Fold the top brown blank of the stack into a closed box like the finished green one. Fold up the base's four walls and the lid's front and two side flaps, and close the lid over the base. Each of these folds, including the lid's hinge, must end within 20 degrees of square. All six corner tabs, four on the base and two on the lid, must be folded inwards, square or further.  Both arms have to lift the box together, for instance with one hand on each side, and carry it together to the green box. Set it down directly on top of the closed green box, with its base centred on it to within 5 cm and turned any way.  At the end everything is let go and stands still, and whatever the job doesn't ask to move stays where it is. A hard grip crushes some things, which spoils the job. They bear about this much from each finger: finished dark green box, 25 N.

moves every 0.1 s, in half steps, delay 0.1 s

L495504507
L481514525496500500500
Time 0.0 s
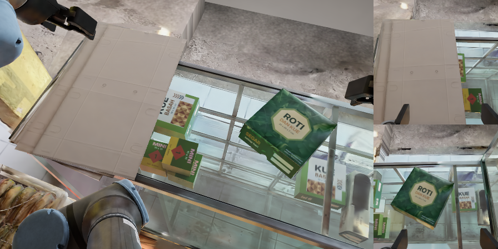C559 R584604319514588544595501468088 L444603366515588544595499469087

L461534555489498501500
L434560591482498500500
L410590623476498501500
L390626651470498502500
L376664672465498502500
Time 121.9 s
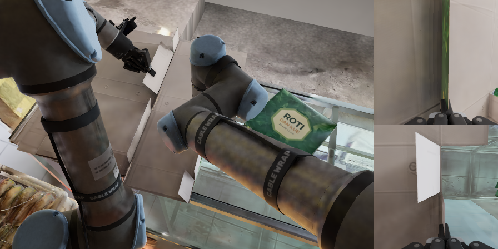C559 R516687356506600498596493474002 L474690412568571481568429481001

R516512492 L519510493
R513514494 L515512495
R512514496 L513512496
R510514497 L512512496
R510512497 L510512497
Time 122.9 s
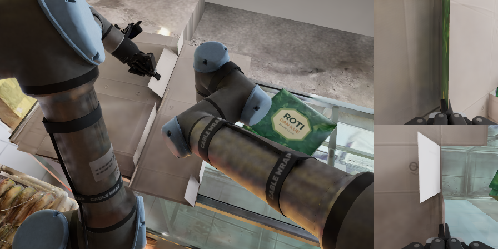C559 R520690354508600498596492474002 L477692410568571481568429481001

R505510497 L506508499
R505508497 L506508499
R504510498 L504508500
R504510498 L504508498
R502510499 L502508499
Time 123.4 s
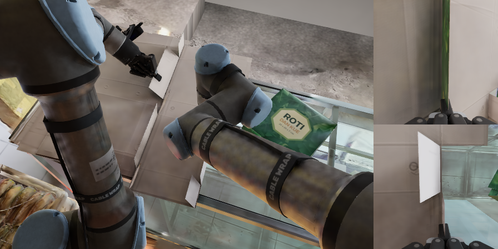C559 R520691354508600498596492474002 L478693410568571481568429481001

R502510499 L502510499
R503510501 L502510499
R501510502 L501510502
R501510502 L501510502
R500508500 L501508502
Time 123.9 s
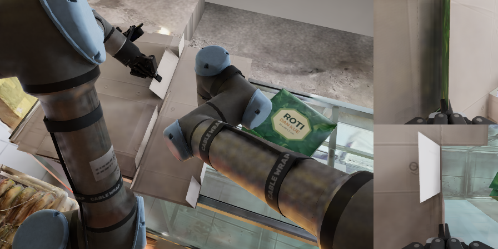C559 R520693354508600498596492474002 L478695410568571481568429481001

R500506500 L500506500
R502504499 L502504499
hold
hold
R500502500500500500521 L502500499
R500502500500500500521 L500496500
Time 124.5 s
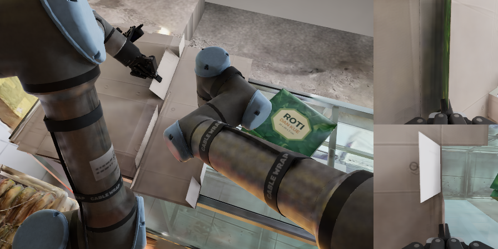C559 R520693354508600498596492474002 L478695410568571481568429481001

R500490500500500500521
R500476500500500500521
R500464500500500500508
R499454503
R499448503 L499496503
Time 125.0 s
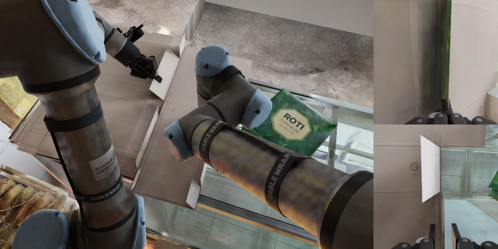C559 R521692353508600498596491474023 L478695409568571481568429481001

R499446503
R500446500
R500444500
R497454490503508505478
R496464478506516508478
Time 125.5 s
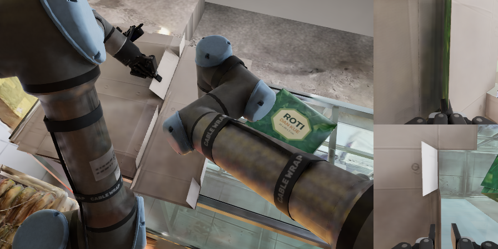C559 R521685353508600498596491474023 L478695410568571481568429481001

R493472468508524512478
R494480465508524512490
R492484462508526512492
R491486460511528513500
R492486457511530513500
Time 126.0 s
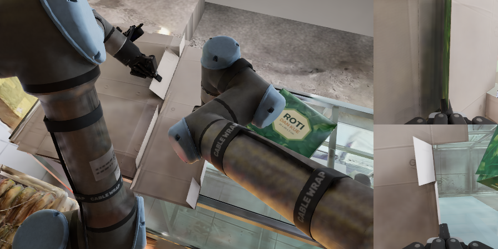C559 R520681349503600501593497463000 L478694410568571481568429481001

R492488462510526511500
R491488460509528513500
R493488459509528513500
R492486457510530515500
R492488462509528513500
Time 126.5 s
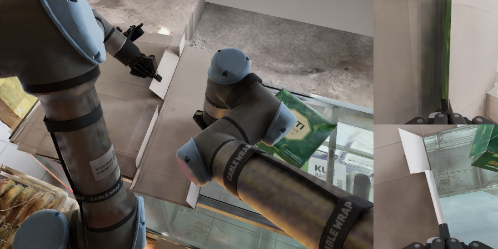C559 R519680343498600506587505450001 L478694410568571481568429481001

R491486460511528513500
R493486459511530513500
R492486457511530513500
R494488461510528511500
R494488461509528513500
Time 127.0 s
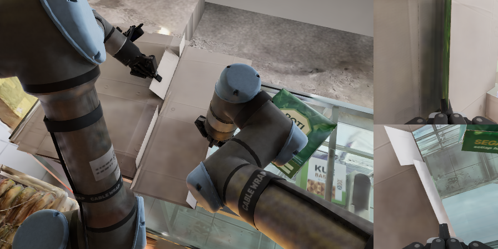C559 R518678337493599512577513438001 L478695410568571481568429481001

R493488459509528513500
R492488457510530515500
R492488462509526513500
R494488461511528513500
R493488459511528513500
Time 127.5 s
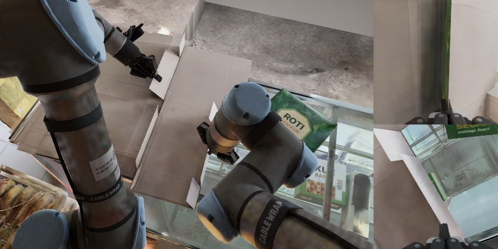C559 R517677331488598518566521428001 L478695410568571481568429481001

R492488457511530513500
R495488462508528512500
R490492462509530513500
R486498462512534514500
R482502464512534514500
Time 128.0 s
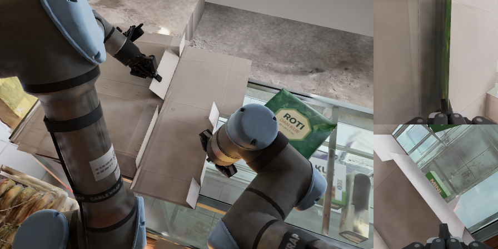C559 R516676325485596525554529421001 L478695410568571481568429481001

R479504463513536516500
R479506462513538518500
R479506463513536516500
R479506462513538518500
R479506462513538518500
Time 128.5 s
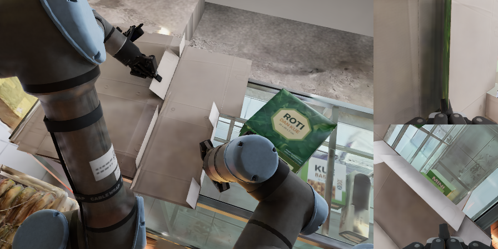C559 R513677320484593534535538414001 L478695410568571481568429481001

R479506463513536518500
R479506462513538518500
R479506462513538518500
R479506463513538516500
R479506462513538518500
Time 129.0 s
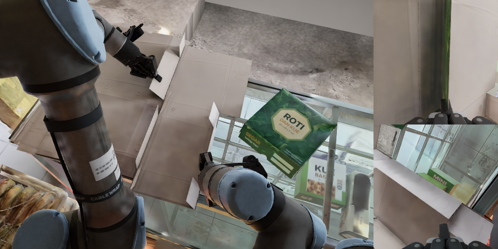C559 R510678314483589543515546412001 L478695410568571481568429481001

R477508462513538518500
R478506464513536518500
R477508462513538518500
R479508462513538518500
R479508463513538516500
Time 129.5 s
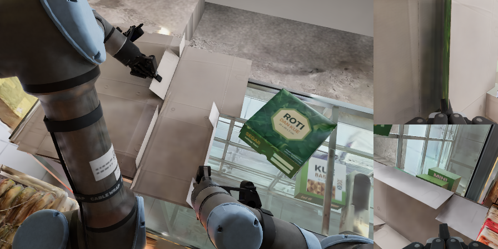C559 R507679309485584552493552415001 L478695410568571481568429481001

R479514466509528513500
R479520470506518508500
R478526473503510505500
R477530476
R478530478
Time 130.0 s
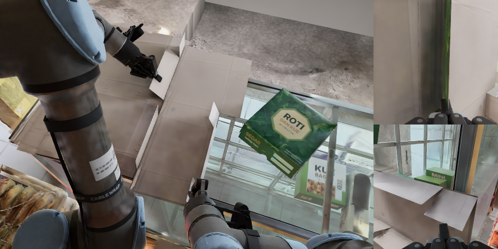C559 R504682304488581558479555419001 L478695410568571481568429481001

R479528479
R480524483
R481522485
R484520486
R485520487
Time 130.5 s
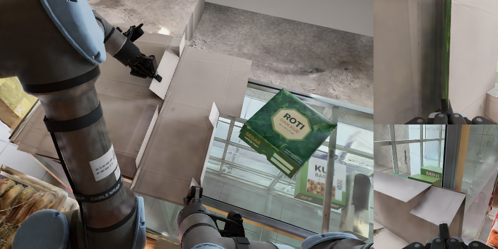C559 R501686301488581558478555419001 L478695410568571481568429481001

R487518488
R488516490
R488514490
R489512492
R489512492
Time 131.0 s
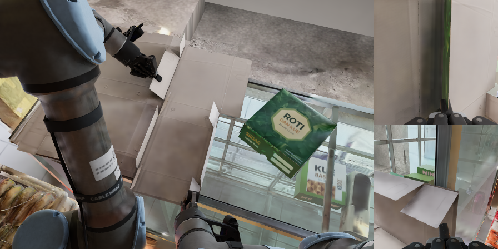C559 R499689299488581558478555419001 L478695410568571481568429481001

R492510493
R492510493
R493508495
R493508495
R493506495
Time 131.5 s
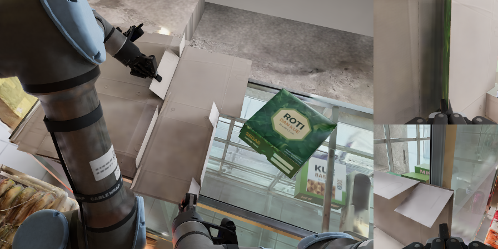C559 R498690298488581558478555419001 L478695410568571481568429481001

R496506496
R496506496
R496506496
R496506496
R496506496
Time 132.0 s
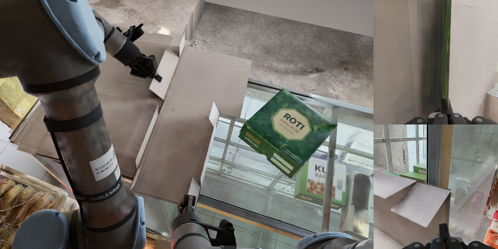C559 R497691298488581558478555419001 L478695410568571481568429481001

R494506496
R494506496
R494506496
R496504496
R496502496
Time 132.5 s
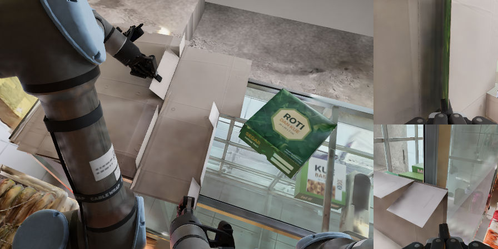C559 R496692297488581558478555419001 L478695410568571481568429481001

R496502497
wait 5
R500510500
R500522500
R500534500
R501542502
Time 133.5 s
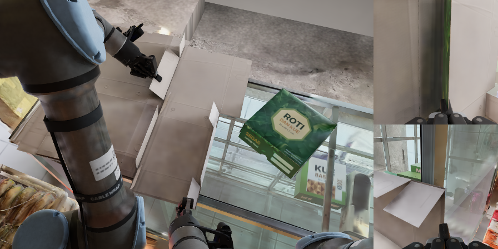C559 R496694297488581558478555419001 L478695410568571481568429481001

R501546502
R501536502
R503538501
R504540503
R504544503
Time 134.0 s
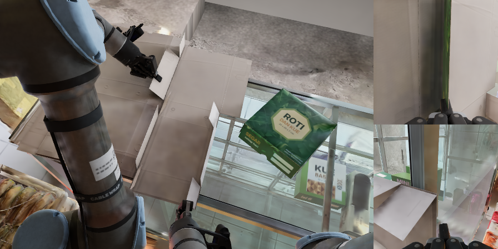C559 R496700297488581558478555419001 L478695410568571481568429481001

R504546503
R504548503
R503536501
R504526513
R507514523
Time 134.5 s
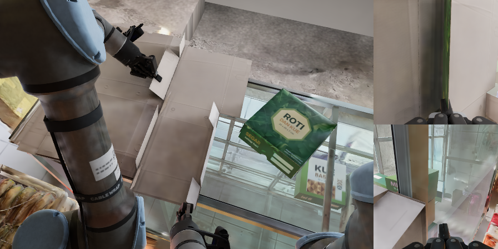C559 R496706297488580558478555419001 L478695410568571481568429481001

R510508533
R511504539
R511488535
R507474528
R506460521
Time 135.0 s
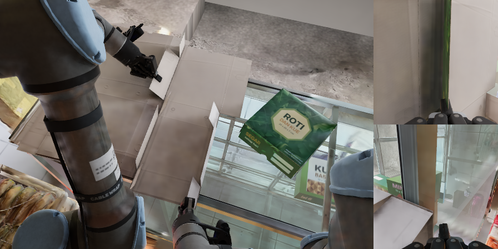C559 R497707301488580558478555419001 L478695410568571481568429481001

R504452516
R506436521492500502500
R509424531484500504500
R512430537472500507500
R512440541463500512500
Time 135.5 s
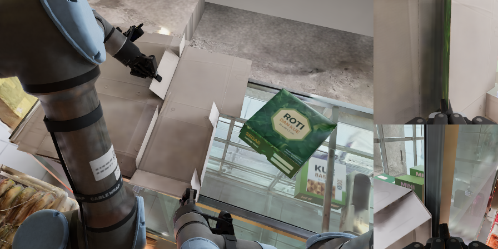C559 R498700305487582556477552418001 L478695410568571481568429481001

R512450541457500513500
R512458541453500514500
R512468541457500513500
R512476541462500513500
R512482541465500511500
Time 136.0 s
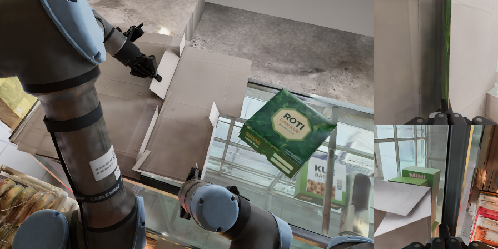C559 R500693311483591537475532409001 L478695410568571481568429481001

R513488543470500511500
R510494533477498507500
R507496523485498505500
R500488500490498503500
R495480480
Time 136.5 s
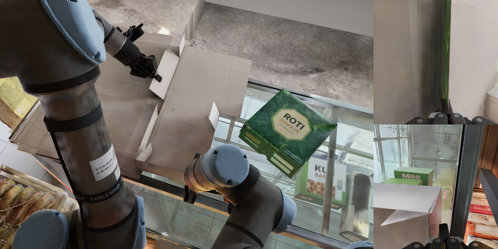C559 R501691316478595524474518405001 L478695410568571481568429481001

R495442480
R496404488
R497412495
R500430500
R500458500
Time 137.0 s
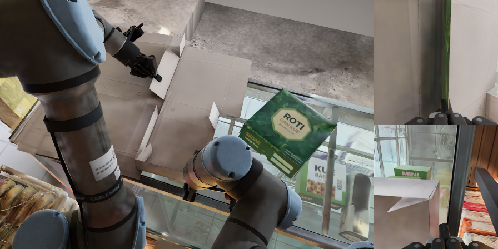C559 R501683314478595522474516405001 L478695410568571481568429481001

R500478500
R500488500
R500494500
R500496500
hold
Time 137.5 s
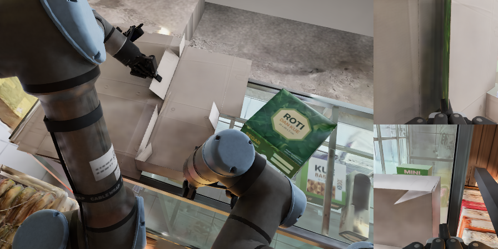C559 R501679314478595522474516405001 L478695410568571481568429481001

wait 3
R501502511498502496500
R501502524497502495500
R499502534496502491500
R499502543494502487500
R498502546492502488500
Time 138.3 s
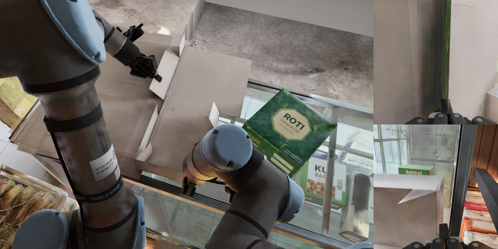C559 R501678317480596521474515405001 L478695410568571481568429481001

R499500547491502487500
R498500546491502487500
R498502546491502487500
R498502546491502487500
R499502547491502487500
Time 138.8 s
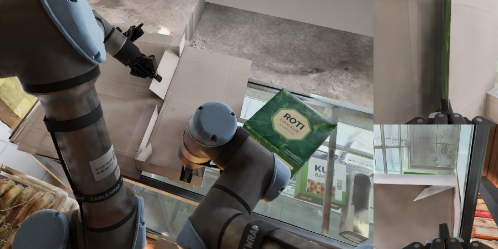C559 R500678324486598517474513404001 L478695410568571481568429481001

R499502547491502487500
R500502549492502488500
R500502549492502488500
R499502547492502488500
R498508546493500490500
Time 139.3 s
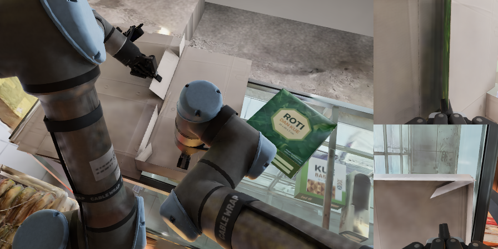C559 R500678331493599513474511404001 L478695410568571481568429481001

R497514544495500494500
R497518544
R496522542
R496524542
R497520535
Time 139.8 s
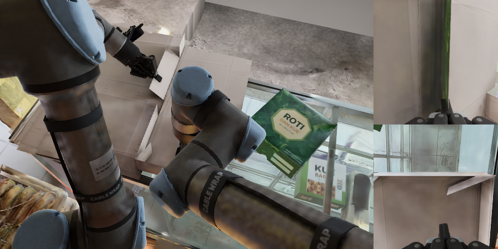C559 R500680337496599511474509404001 L478695410568571481568429481001

R497522535
R496522536
R496524538
R496524540
R496526542
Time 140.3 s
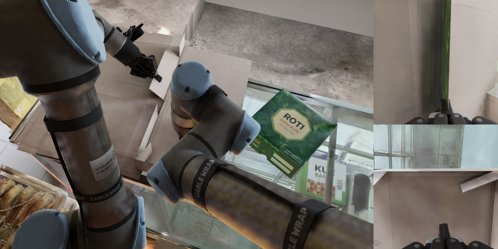C559 R499683343496599510474509404001 L478695410568571481568429481001

R497522535
R497528526
R497532517
R499536512
R499538507
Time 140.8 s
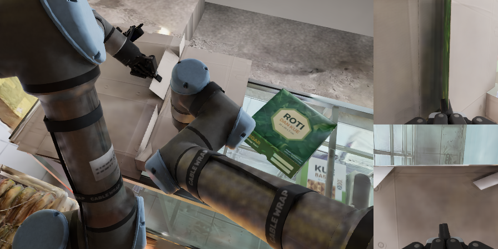C559 R499687348496599510474509404001 L478695410568571481568429481001

R498538505
R499538503
R501532502
R501530502
R501528502
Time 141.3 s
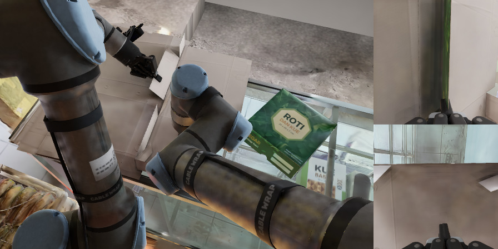C559 R498691349496599511474509404001 L478695410568571481568429481001

R500526500
R500524500
R500522500
R500520500
R500520500
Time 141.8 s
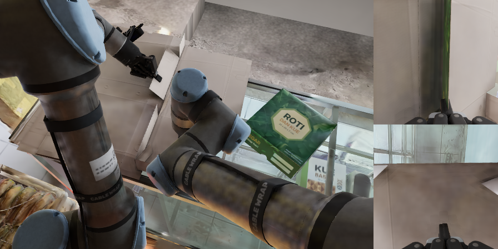C559 R498695349496599511474509404001 L478695410568571481568429481001

R500518500
R502516499
R502516499
R502514499
R502514499
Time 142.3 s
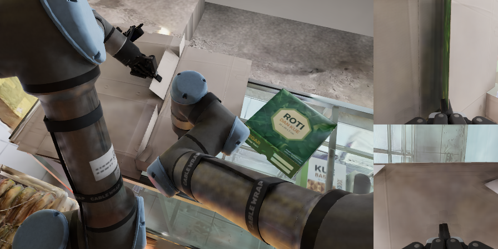C559 R498697349496599511474509404001 L478695410568571481568429481001

R500512500
R500512500
R500512500
R502512499
R502512499
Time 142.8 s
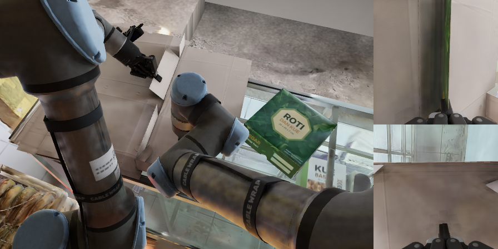C559 R498698349496599511474509404001 L478695410568571481568429481001

R502514499
R502514499
R500512500
R500510500
R502508499
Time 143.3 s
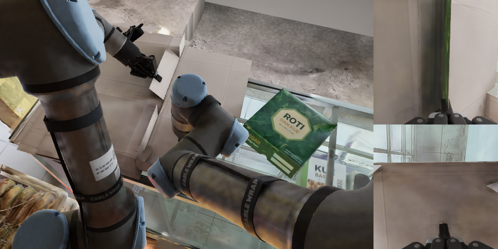C559 R498699349496599511474509404001 L478695410568571481568429481001

R502506499
R502506499
R502504499
hold
hold
hold
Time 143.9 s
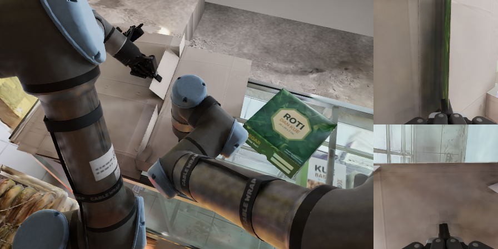C559 R498700349496599510474509404001 L478695410568571481568429481001

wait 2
R500502500
hold
R500504500
R500506500
R500506500
R500506500
R500506500
R500506500
R500506500
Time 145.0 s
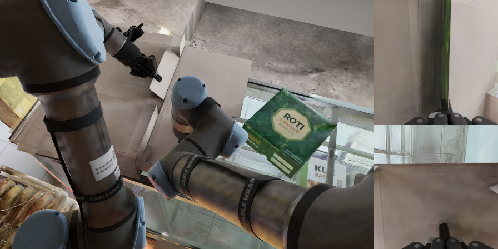C559 R498701349496599510474509404001 L478695410568571481568429481001

R500508500
R500508500
R500508500
R500506500
R498506501
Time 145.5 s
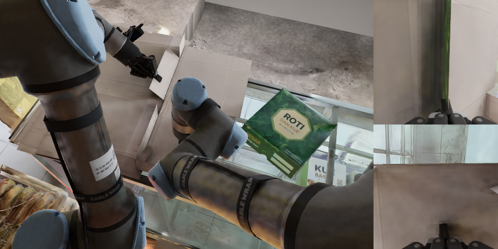C559 R498702349496599510474509404001 L478695410568571481568429481001

R498506501
R500506500
R500508500
R500500500
hold
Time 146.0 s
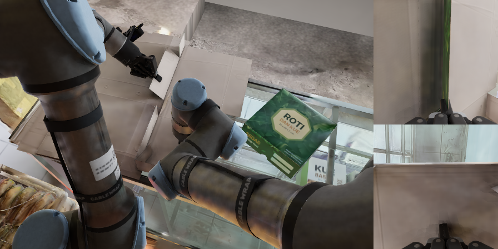C559 R498703349496599511474509404001 L478695410568571481568429481001

R502498499
R502496499
R502494499
R502492499
R500490500
R498490501
R496492502
R496492502
